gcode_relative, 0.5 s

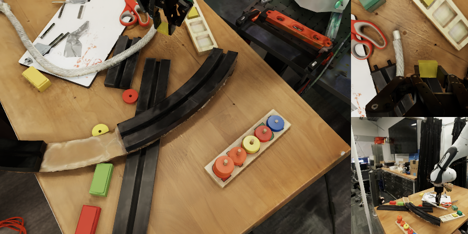R 436 -168 81, -5 2 -100, -25 97 3, 31. Camera 778 199 596, -33 -31 -89, -70 71 1

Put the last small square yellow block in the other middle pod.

G91 G1 X-68.5 Y9.9 Z-7.7 A-0.2 B-0.7 C32.6 S0.0
